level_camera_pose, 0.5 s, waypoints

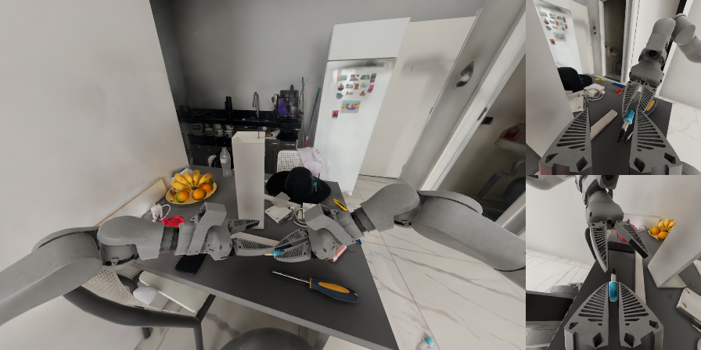R 53 429 304, -75 65 12, 6 -11 99, 20. L 0 387 334, 84 39 38, 41 0 -91, 99. Base. Camera 524, 0 46 89, 100 0 0
R513607326425565512506489599020 L500597333584539538541500409099 B500500500

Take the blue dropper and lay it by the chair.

R513607326425565512506489599000 L501599326584553510506509401101
